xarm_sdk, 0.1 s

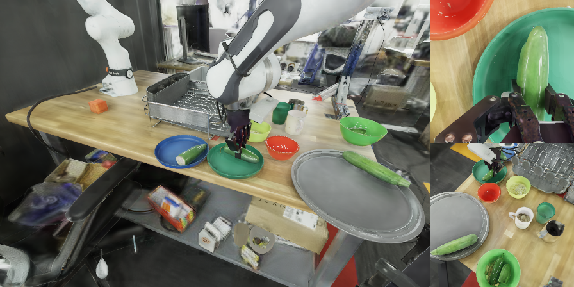R 634 174 27, -13 -9 -99, -51 86 -1, 28. Camera 174 518 436, 74 -39 -55, -46 -89 2
arm.set_servo_cartesian([634.1, 174.1, 26.8, -179.6, -9.3, -149.1])
arm.set_gripper_position(267)

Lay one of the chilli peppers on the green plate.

arm.set_servo_cartesian([636.6, 176.0, 23.8, -180.3, -9.2, -149.2])
arm.set_gripper_position(426)
